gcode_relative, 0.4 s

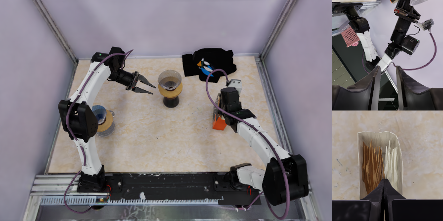R 322 -274 125, 75 -16 -64, -20 -98 0, 0. L 332 57 263, -16 -85 -51, 78 -42 46, 22. Camera -157 -31 955, 49 3 -87, 0 -100 -4

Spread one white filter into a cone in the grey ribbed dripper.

T1 G91 G1 X0.0 Y0.0 Z0.0 A0.0 B0.0 C0.0 S15.0
T2 G91 G1 X0.0 Y0.0 Z0.0 A0.0 B0.0 C0.0 S21.6
